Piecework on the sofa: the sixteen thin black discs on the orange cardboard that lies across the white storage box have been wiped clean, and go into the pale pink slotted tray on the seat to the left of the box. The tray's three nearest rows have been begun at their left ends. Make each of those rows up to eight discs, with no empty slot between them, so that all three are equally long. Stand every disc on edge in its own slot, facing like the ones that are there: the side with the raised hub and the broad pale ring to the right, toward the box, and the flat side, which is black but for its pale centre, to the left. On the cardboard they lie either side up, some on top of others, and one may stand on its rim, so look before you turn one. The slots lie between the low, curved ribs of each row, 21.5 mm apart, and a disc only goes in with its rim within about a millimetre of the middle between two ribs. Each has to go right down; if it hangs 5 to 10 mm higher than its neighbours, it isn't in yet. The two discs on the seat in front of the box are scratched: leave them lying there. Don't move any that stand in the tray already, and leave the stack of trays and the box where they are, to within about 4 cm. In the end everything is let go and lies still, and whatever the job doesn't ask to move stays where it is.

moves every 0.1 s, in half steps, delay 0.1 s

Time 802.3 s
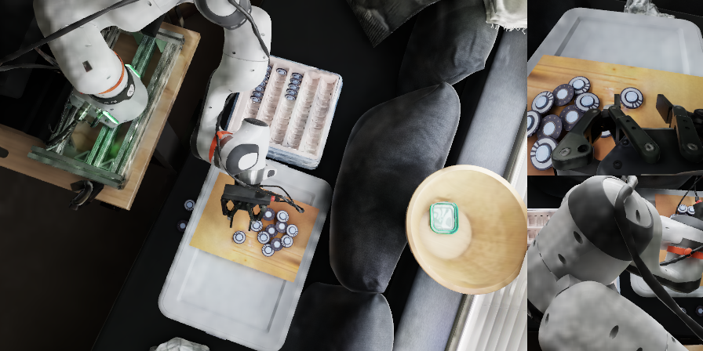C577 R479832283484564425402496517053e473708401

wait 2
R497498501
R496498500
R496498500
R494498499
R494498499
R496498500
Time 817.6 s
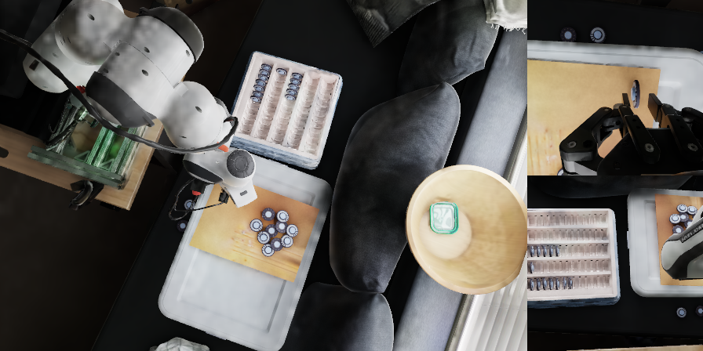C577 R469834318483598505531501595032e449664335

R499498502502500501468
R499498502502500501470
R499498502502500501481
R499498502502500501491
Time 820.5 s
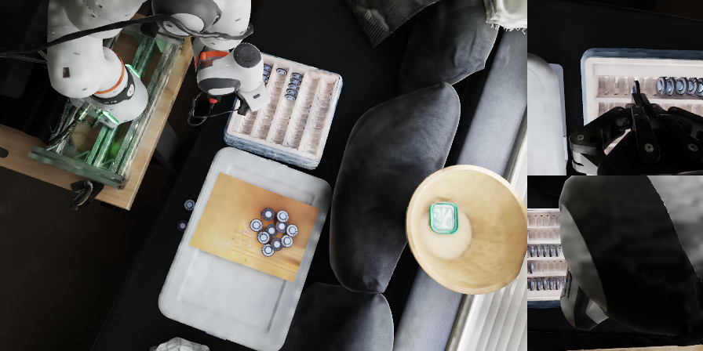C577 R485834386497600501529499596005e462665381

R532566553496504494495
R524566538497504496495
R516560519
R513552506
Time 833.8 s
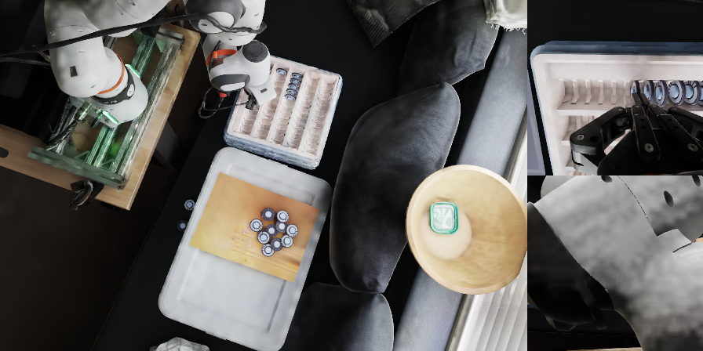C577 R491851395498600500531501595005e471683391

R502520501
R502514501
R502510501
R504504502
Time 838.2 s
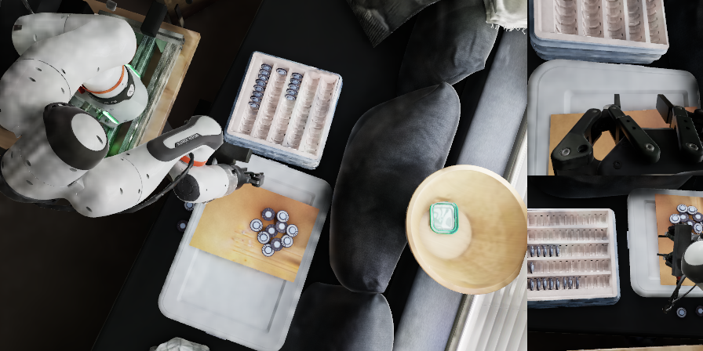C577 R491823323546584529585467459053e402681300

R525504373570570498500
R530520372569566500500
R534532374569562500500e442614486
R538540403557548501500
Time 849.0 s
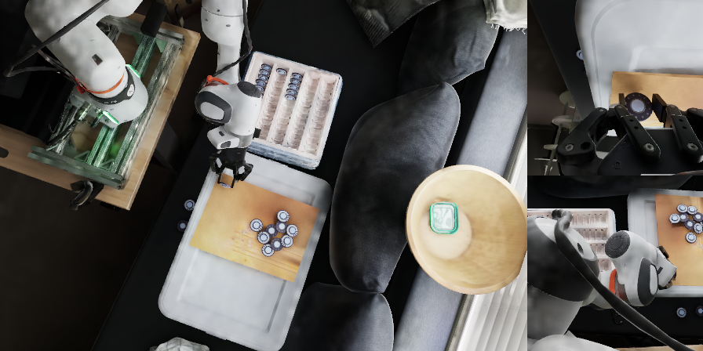C577 R468838319477577441595504468041e462701422

R506514492
R504512491
R504512491497498501514
R502512492497498501514
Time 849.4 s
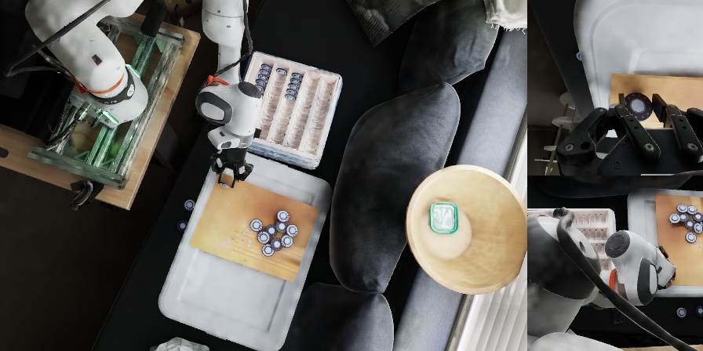C577 R468839319477577441595504468041e462702422

R501508494497498501514
R503506495497498501508
R502504496
hold
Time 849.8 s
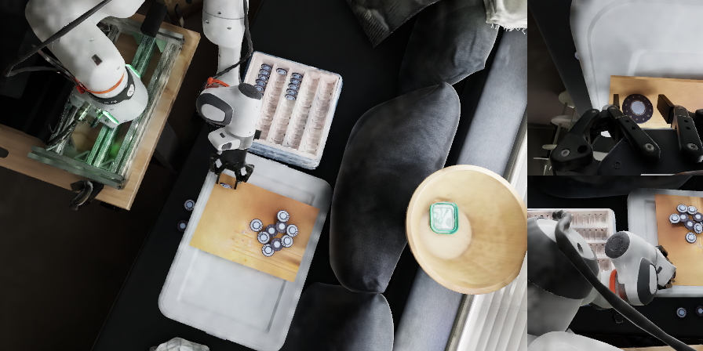C577 R468840318477576440595505469055e462704422

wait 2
R501496503
R501496503
R501496503
R500478504
R501460507
R499430511
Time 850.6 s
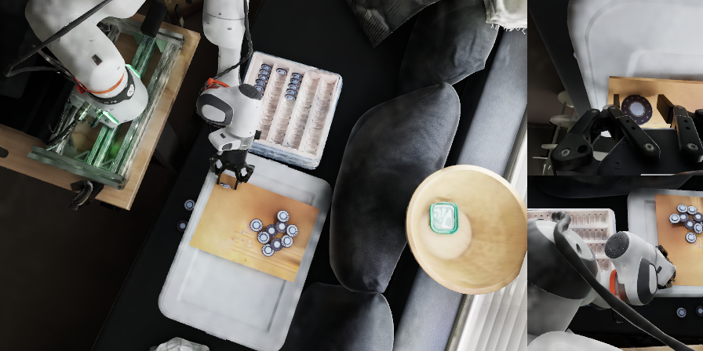C577 R468840318477576439595505470055e462704423

R497406516
R493402519511494505500
R490406522519486511500
R487432518534470523500
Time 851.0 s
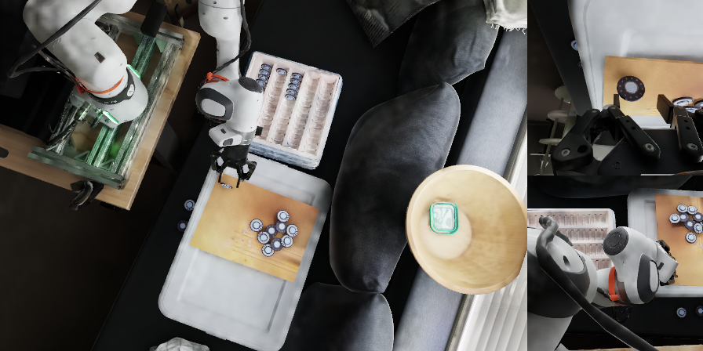C577 R470829319479576438596505474055e459696423

R486452511546460529500
R491474505558448532500
R496486498564440533500
R501490498567436527500
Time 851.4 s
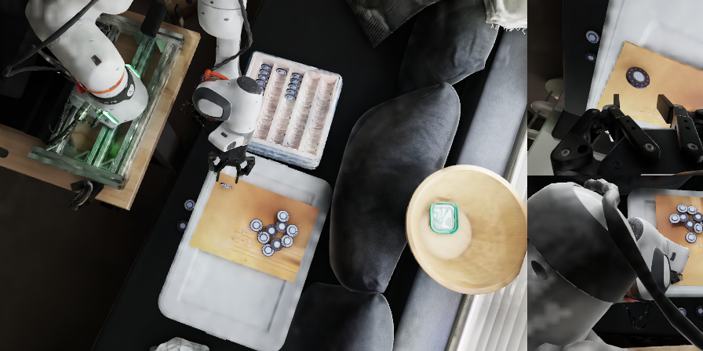C577 R469826319477583450596527501055e462681410

R505488503567434523500
R507486508565432518500
R510484511562428514500
R509484513559426511477
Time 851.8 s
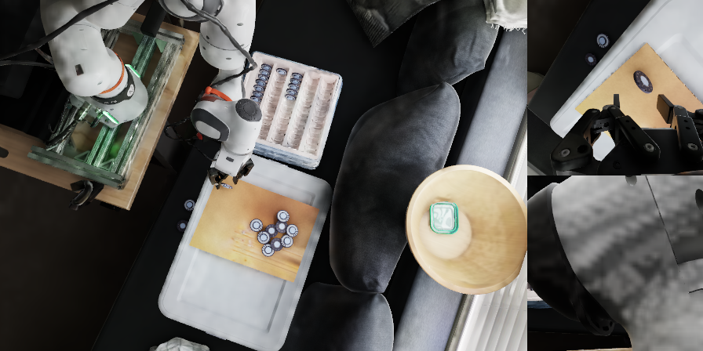C577 R469827317478592467587534536055e464669385

R508484511558426508477
R507484508557426505480
R507484503556426503490
R510486498552430498500
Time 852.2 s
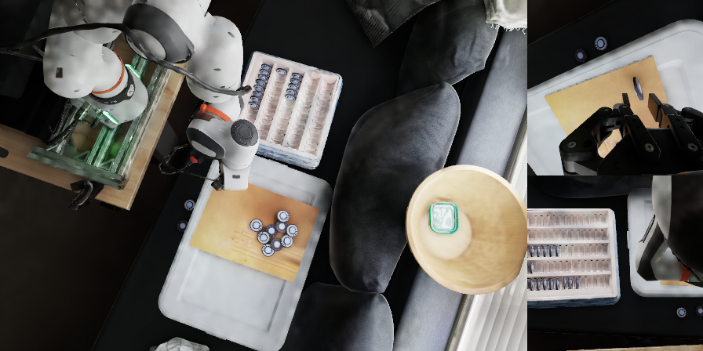C577 R469827318481598490561519577032e457661358

R507490495546436496500
R504502497535452497500
R501514503523464498500
R500526509513480500500
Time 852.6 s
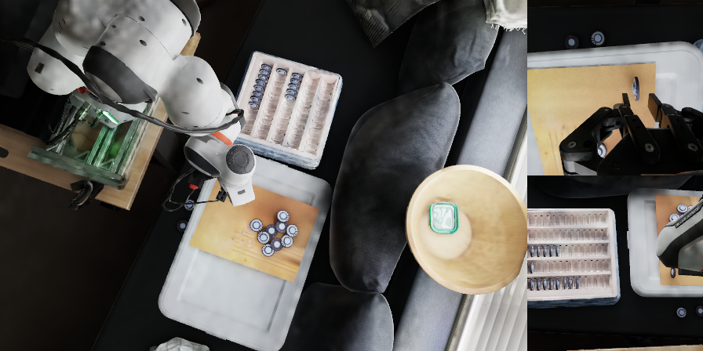C577 R469826316484599504541503591032e449659343

R498538513506490501500
R498542513
R497542505
R500534500
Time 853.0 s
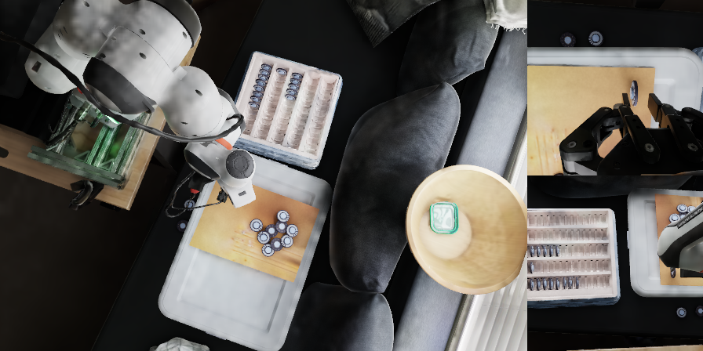C577 R469830318483598507536500593032e449661339

R503526499
R504518497
R505510498
R505508498
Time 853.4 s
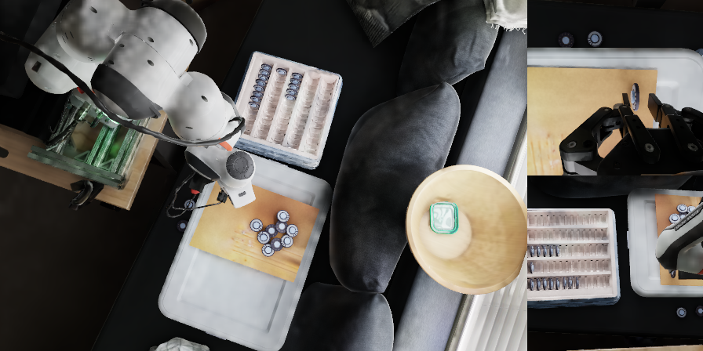C577 R468833318483598507536500593032e451663338

R504506497
R504506497
R503506499
R503506499
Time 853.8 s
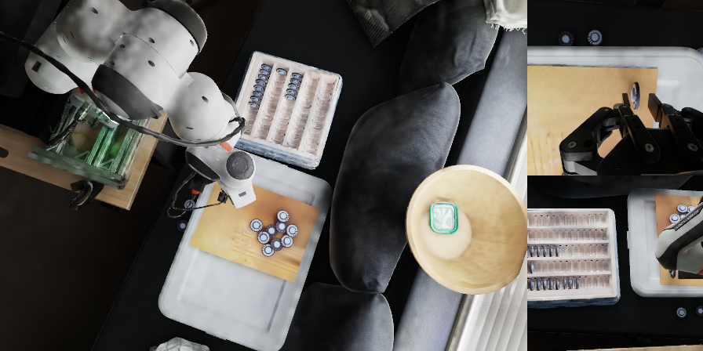C577 R469833318483598506535500594032e451664338

R500504500
hold
hold
hold
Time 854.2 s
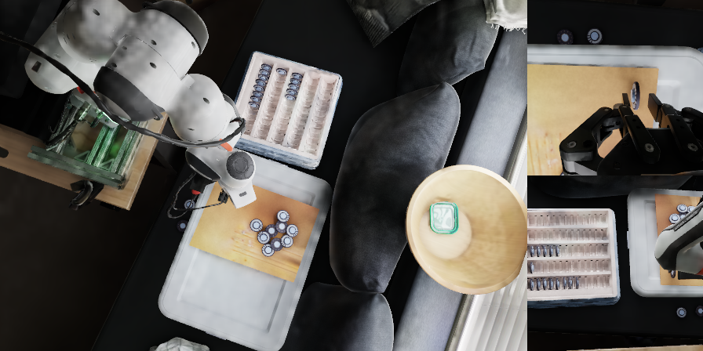C577 R469834318484598506535500594032e451664338

hold
hold
hold
hold
R500498500498502499468
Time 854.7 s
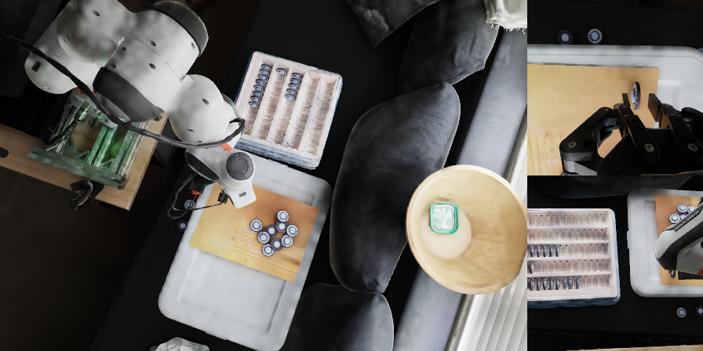C577 R469834318484598507535500594032e451664338

R500498500498502499468
R500498500500502500470
R497498501499502502481
R497498501499502502491
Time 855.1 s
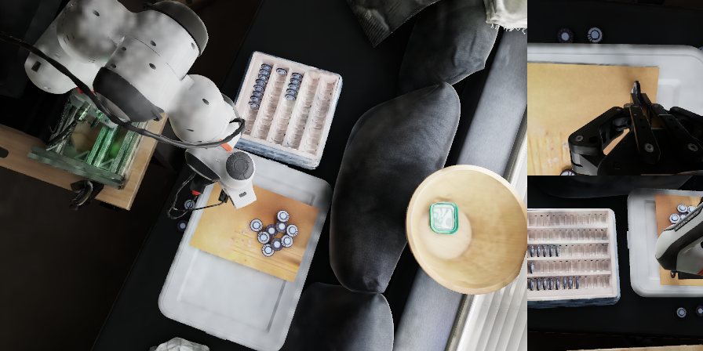C577 R469834318484599506535500594006e451664338

R497498501499502502495
R497498501499502502495
R497498501499502502495
hold
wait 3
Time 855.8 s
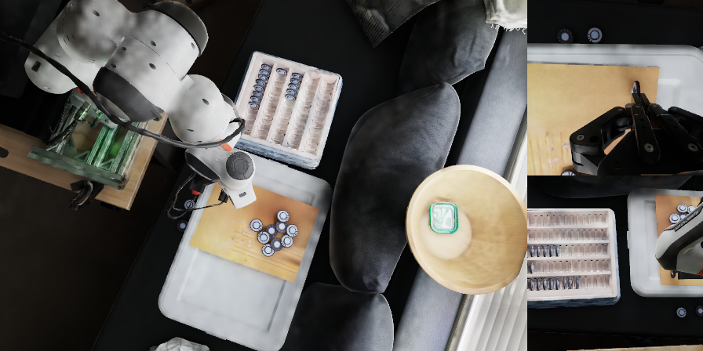C577 R469834318484599506535500594006e451664338

R497484501
R497468501
R500444504
R501422507
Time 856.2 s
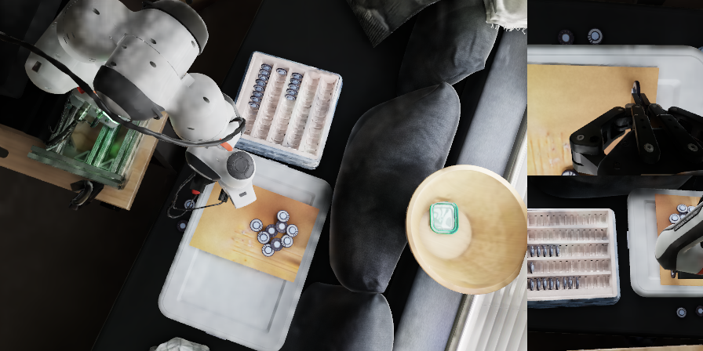C577 R469832318483598506535500594006e450662339

R511418532499500497495
R521420554
R534446596498498495495
R546472626499498493495
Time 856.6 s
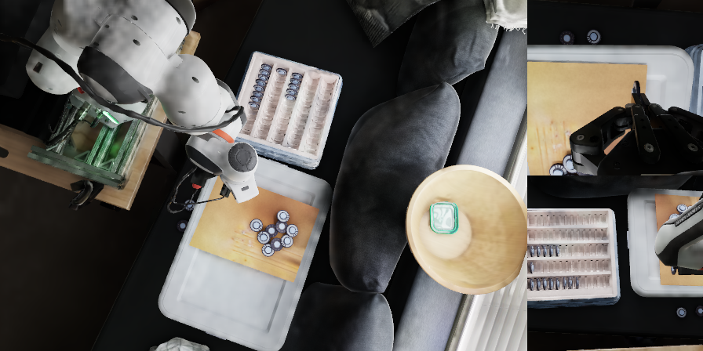C577 R472824321484599505535501594006e448657344

R559498655500498491495
R569514666499498488495
R574524666497498488495
R575530662497498488495
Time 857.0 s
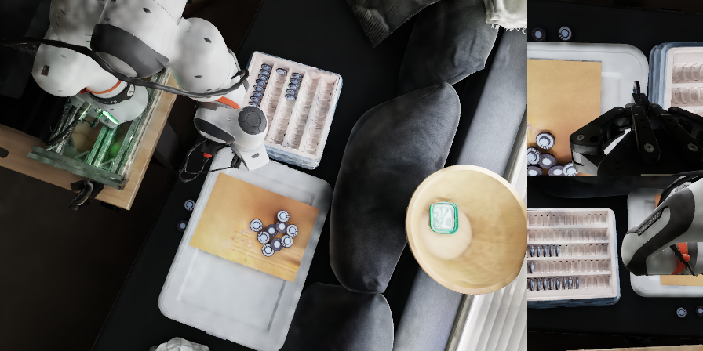C577 R480823344487599504533501594006e450654356

R575536658497498488495
R579538655497500488495
R584540653497500488495
R588542655499500488495
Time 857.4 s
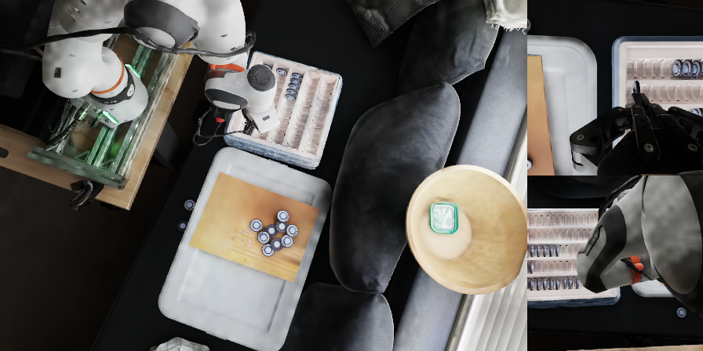C577 R491826372493600502532501595006e457658373

R588544655498500490495
R588546655498500490495
R583550646498500490495
R575552636497500492495
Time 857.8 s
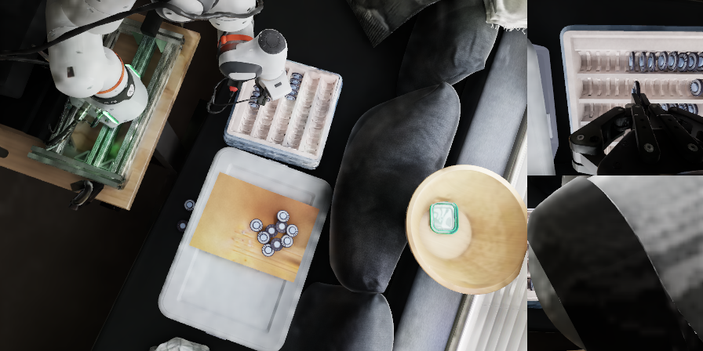C577 R501829394497600501531500595006e460663387

R566558616
R559560604
R551562584
R544564570
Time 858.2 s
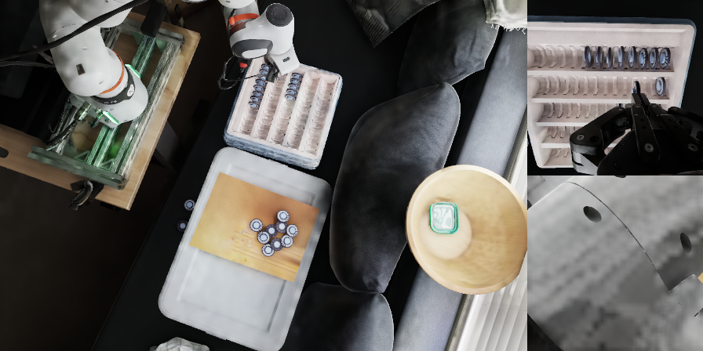C577 R509836415500600500530500595006e462671401

R535564548
R529562532
R522556515
R516548503
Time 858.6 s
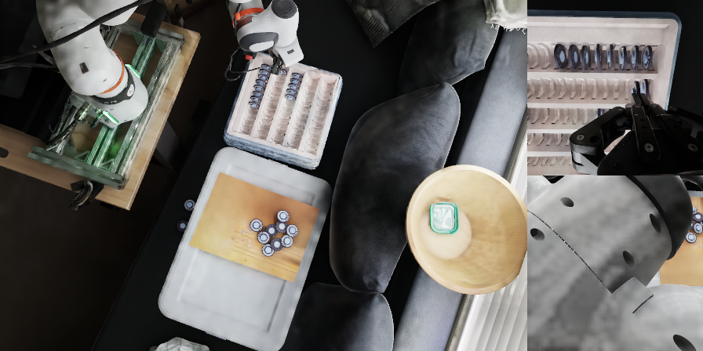C577 R512842421500600500530500595006e463678406

R513534500
R513524500
R513516502
R511512501
